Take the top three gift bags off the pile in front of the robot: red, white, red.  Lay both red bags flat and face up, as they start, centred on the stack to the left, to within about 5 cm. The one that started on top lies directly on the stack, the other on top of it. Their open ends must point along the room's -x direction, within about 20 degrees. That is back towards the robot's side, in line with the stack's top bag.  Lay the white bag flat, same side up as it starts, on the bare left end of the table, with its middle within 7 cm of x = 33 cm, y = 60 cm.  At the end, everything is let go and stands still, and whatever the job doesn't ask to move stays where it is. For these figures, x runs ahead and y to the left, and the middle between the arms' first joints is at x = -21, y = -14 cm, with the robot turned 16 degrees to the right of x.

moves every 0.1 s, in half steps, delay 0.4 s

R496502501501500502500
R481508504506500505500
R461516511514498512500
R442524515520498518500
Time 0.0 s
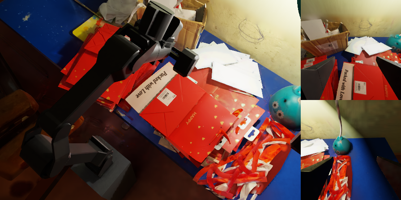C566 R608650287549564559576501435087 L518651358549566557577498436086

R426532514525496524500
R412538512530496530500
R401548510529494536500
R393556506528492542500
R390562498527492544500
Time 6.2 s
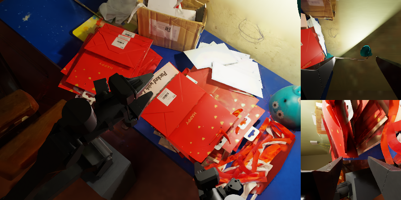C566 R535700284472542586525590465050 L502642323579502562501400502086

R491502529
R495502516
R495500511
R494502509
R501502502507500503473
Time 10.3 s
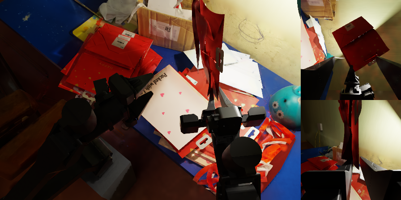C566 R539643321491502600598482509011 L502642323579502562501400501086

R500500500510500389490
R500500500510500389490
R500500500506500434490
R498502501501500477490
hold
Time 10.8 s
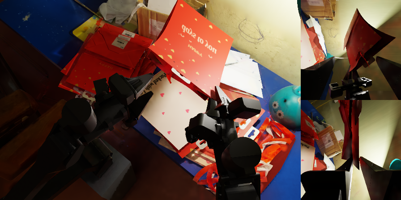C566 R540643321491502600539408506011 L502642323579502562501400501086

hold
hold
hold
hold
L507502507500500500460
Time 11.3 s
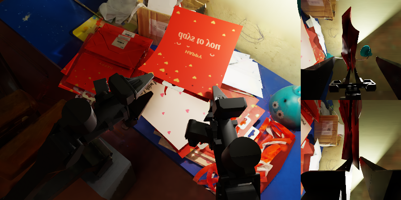C566 R540643321491503600501400503011 L502642323579502562501400501086

L514504512500500500460
L518506514500500500474
L515506514
L514506512500500500509
L513504511
L511502509
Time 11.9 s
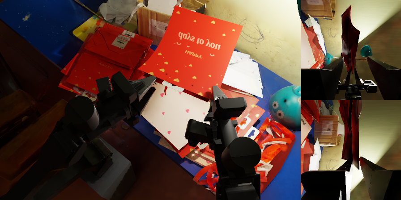C566 R539643321491503600501400503011 L504642324579501561501400501043

L509504509
L509504509
L509504506
L507504507
L507504507
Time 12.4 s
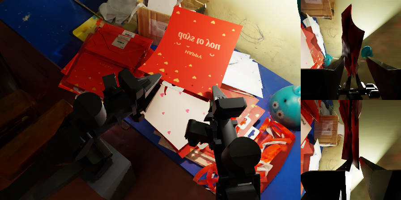C566 R539643321491503600501400503011 L507643327579501562501400501046

L507502507
L508504504
L505504504
L505502504498500501478
L506502505500500500478
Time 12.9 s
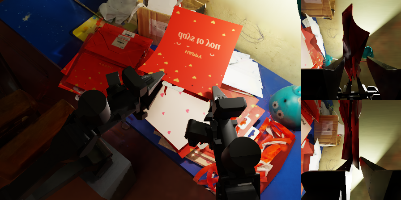C566 R539643321491503600501400503011 L509643328579501561501400501046

L507500507500500500490
L507502507500500500508
L506502505
L505502504
L502502503498498501476
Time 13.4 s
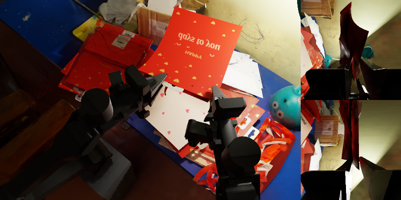C566 R540643321491503600500400503011 L510643329579501561501400501020

L501502502498500501476
L501500502500500500487
L501500502500500500488
L500502500500500500488
hold
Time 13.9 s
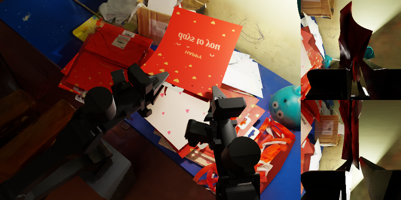C566 R539643321491503600500400503011 L512643330579501562500400501012

hold
hold
hold
hold
R500500497500500500540
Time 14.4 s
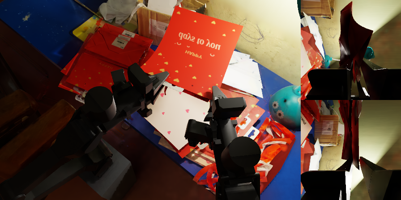C566 R540643322491503600500400503011 L512643330579501562500400501012

R500500497500500500540
R502502489500500500540
R501504482500500500540
R504502478500500500527
R502502479498500501515
R501500482
R503502483
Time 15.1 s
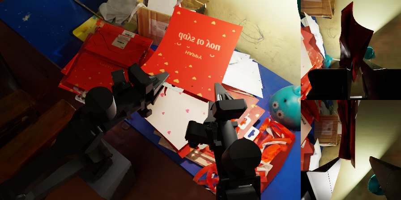C566 R540642320491502600500400503063 L512644330579502562501400502011

R499504486
R501502487
R502502489
R502500489
R502502489
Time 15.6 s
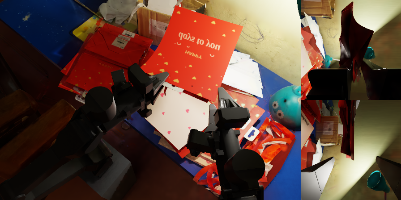C566 R540642315491503600501400503084 L512644330579501562501400501011

R500502490
R501502492
R501502492
R503502490
R503502490
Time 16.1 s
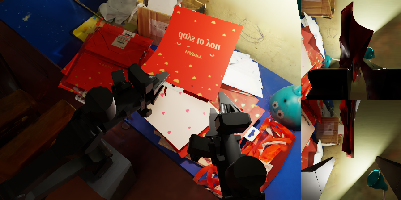C566 R540642313491502600501400503084 L512644330579501562501400501011

R503500490
R501500492
R501502492
R500502493
R501502494495500544500 L500500500536500529490
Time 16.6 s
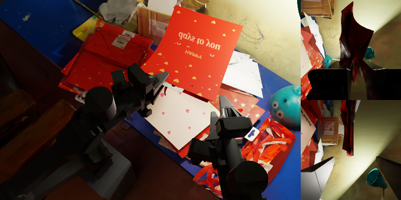C566 R540642310491502600501400503084 L512644330579501562501400501011

R502502499492502587500 L501502502570500558490
R499502498491500613500 L500500500587500573490
R500502500490500611500 L500498500586500571490
R500502500490500611500 L500498500588500570490
R500500500490500611500 L500500500588500570490
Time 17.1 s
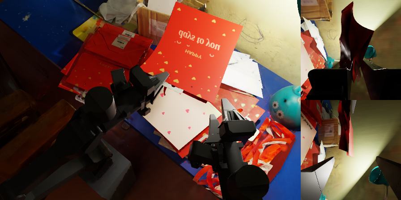C566 R540642309491503600519402504084 L512644331579501562512402486011

R500500500490500611500 L500502500586500571490
R502500499490500611500 L502502499586500571490
R500502500488500610500 L500500500586500571490
R503502500490500611500 L500500500586500571490
R500502500490500611500 L500500500586500571490
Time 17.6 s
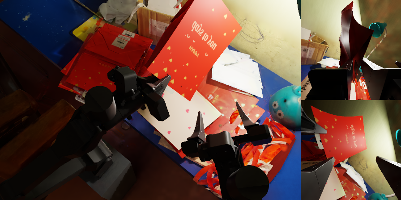C566 R540642309491502600592463509084 L512644331578501562558462428011

R500500500490500611500 L502500499586500571490
R500502500490500611500 L500498500588500570490
R502502499490500611500 L500500500586500571490
R502500499490500611500 L500500500586500571490
R503502500488500610500 L502500499586500571490
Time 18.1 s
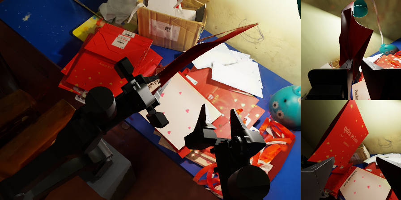C566 R540642309492502600582557506084 L512644331578501563551555435011

R500502500494500566500 L500500500552500541490
R500500500498500521500 L500500500518500514490
hold
hold
hold
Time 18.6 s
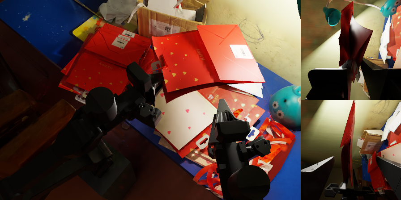C566 R541642309492502600503600498084 L511644331578501563502600496011

L495502506500498500490
L478508521500488500490
L455524540500474500490
L432538557500462500490
L410544563500452500490
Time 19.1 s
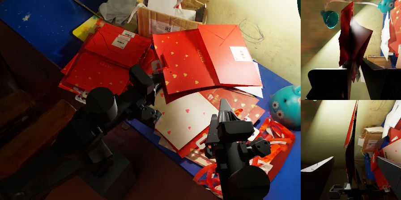C566 R540642309492502600500600498084 L511644331578501563499600499011

L394548562500444500490
L384550555500442500490
L377552545500440500490
L380554533498444501490
L388550520498450501490
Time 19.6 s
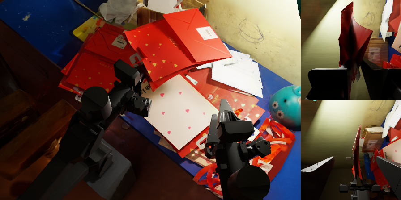C566 R540642309492502600500600498084 L496653344556503583499600498011

L401540510500456500490
L428532503500466500490
L458518501500480500490
L483506500500492500490
hold
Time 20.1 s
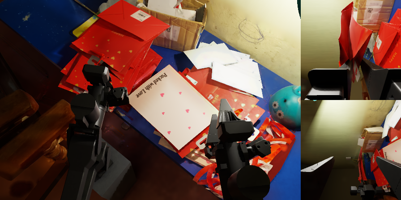C566 R540642309492502600500600498084 L466665353511503599500600497011

hold
hold
hold
L500504500
hold
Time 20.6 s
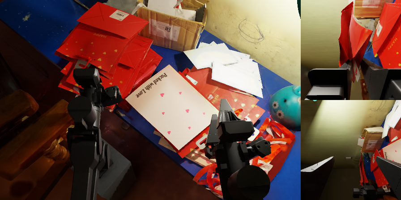C566 R541642309492502600500600498084 L459668353498503600500600497011

hold
L500514500494500502490
L500524500488500504490
L500532500485500506490
L500530500484500509490
L500522500488500507490
L500522500489500505490
L500528500488500504490
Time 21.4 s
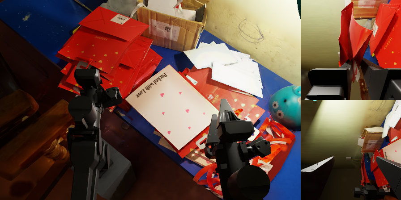C566 R541642309492502600500600498084 L459671353498507600498600493011

L500532500485500506490
L500532500483500507490
L499522498489500505490
L499520498492500503507
L500526500491500501500
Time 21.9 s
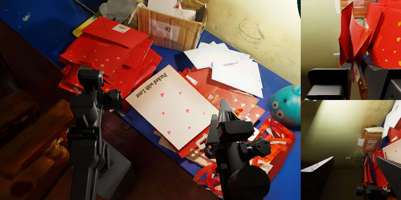C566 R541642309492502600500600498084 L459677352498517599493598483011

L500532500490500500500
L500532497489500498514
L499532496490498497500
L500524497493498497496
L499524496490500497490
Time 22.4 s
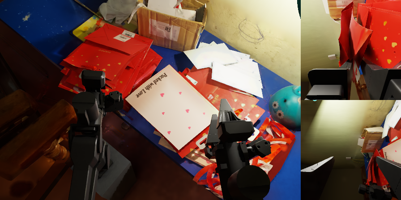C566 R541642309492502600500600498084 L459683352497526597490596474012

L498528494486500495500
L499522496488500494500
L501524494485498493500
L500528493481498494500
L498524494484498495500
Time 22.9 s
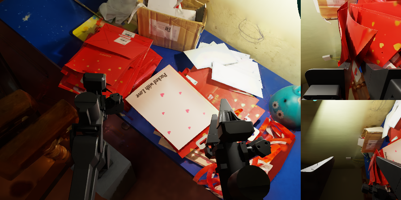C566 R541642309492502600500600498084 L458690351497534594492594466017

L498524494483498493505
L500530493479498491500
L501526492480498492500
L501510484485500496514
L501500474488500497514
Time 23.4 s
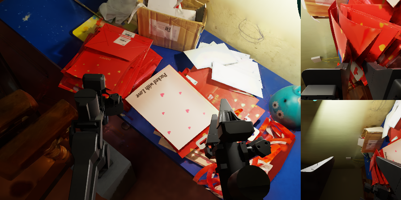C566 R541642309492502600500600498084 L458695350497546589497589454022

L500496470487500499507
L502494469487500499500
L500494470488500501500
L501496474490500500500
L501452487503500500500
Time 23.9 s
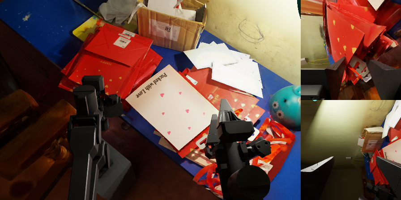C566 R541642309492502600500600498084 L458700345498560580502580440041

L500408497513500501500
L500386503520500500500
L500388503520500500500
L500432503513500501500
L500478500
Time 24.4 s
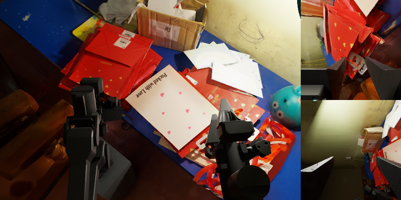C566 R541642309492502600500600498084 L458693340499563577502577437039

hold
hold
hold
hold
L506498501500504500500
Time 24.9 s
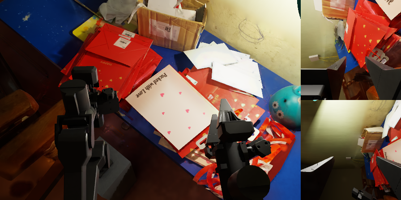C566 R541642309492502600500600498084 L458675341498553585502585447039

L525486507507514500500
L547468510516524501500
L569452509523534498500
L584438503531544495500
L596432492533550491500
L602424478533554488500
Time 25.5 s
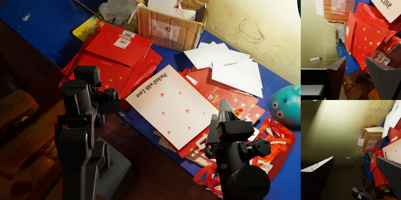C566 R541642309492502600500600498084 L461673341504550586498586450039

L599424463532554486500
L591424451531552482500
L576430445527548480500
L559440445521540482500
L540456456515530487500
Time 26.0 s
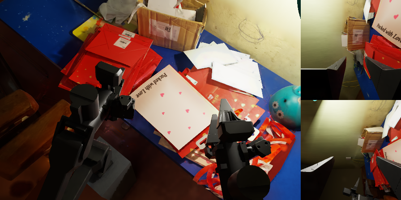C566 R541642309492502600499600498084 L484657339542525587489597477039

L523472471509518491500
L509488489504508495500
hold
hold
hold
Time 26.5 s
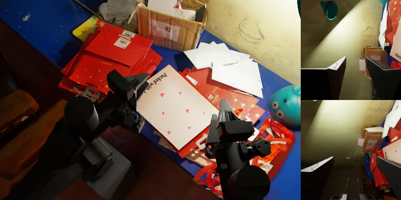C566 R541642309492502600499600498084 L499643327572502569498600499039

hold
hold
hold
R497510502496500501500
R486528505486498505500
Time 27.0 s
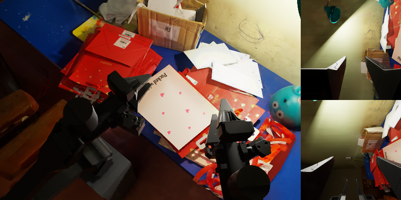C566 R541642309492502600499600498084 L500642327574500567500600500039

R473552507473496510500
R461578508461496514500
R452598502452498515500
R446612490445500513500
R445618476441502508500
R450618462440504502500
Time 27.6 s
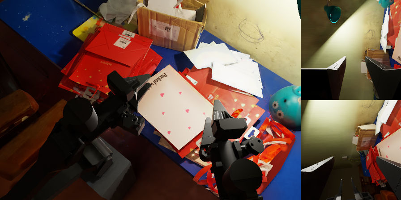C566 R537649310490514598495599485084 L500642327574500568500600500039

R456612450440506496500
R466600440446508490500
R476584436452508485500
R486568441460508482500
R491550447468508484500
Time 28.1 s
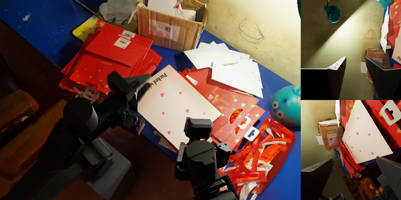C566 R524678304489559580488579440084 L500642327574500568500600500039

R498536460479506485500
R500520476489504491500
R501506492495502496500
hold
hold
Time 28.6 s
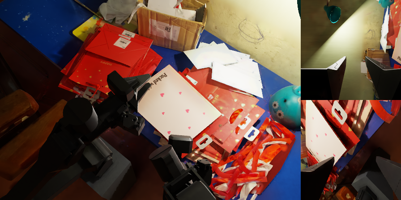C566 R519696289503584554492554416084 L500642327574500568500600500039

hold
hold
hold
hold
hold
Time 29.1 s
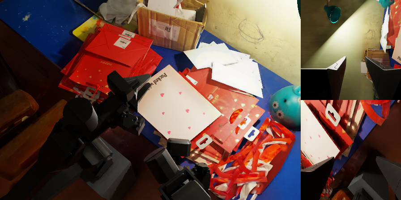C566 R519697287506586551492551415084 L500642327574500568500600500039

hold
hold
R501508529
R504522584
R511526601
R508516559
R501506512
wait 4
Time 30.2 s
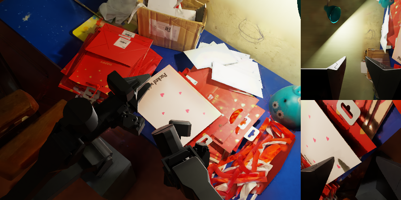C566 R521702301506586551492551415084 L500642327574500568500600500039

R501504502
R501508502
R500508500
R499510498
R499512498
R501510502
R500510500
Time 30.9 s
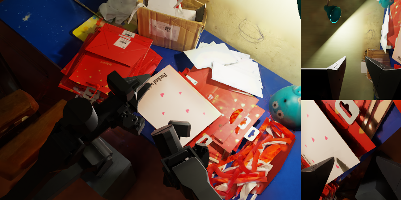C566 R520702301505586551492551415084 L500642327574500568500600500039

R500510500
R499512498
R500508500
R500506500
R502508499
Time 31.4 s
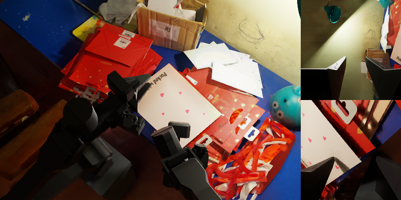C566 R520705301505586551492551415084 L500642327574500568500600500039

R502512499
R498510501
R500510500
R500500500
R500500500
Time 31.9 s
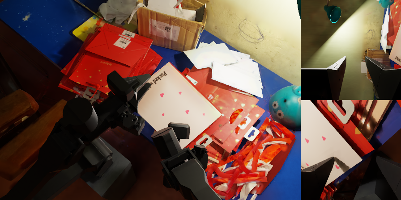C566 R520707301505586551492551415084 L500642327574500568500600500039

hold
R502504499
R501506487504498499500
R501510477509496499500
R500514470509494499500
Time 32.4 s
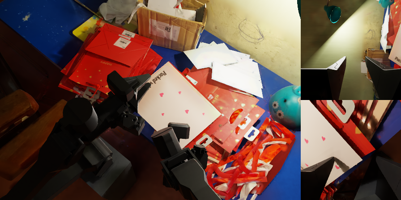C566 R520707301505586551492552415084 L500642327574500568500600500039

R502514469509494499500
R500512470509494499500
R500512470509492499500
R502512472508494497500
R503496483518488497500
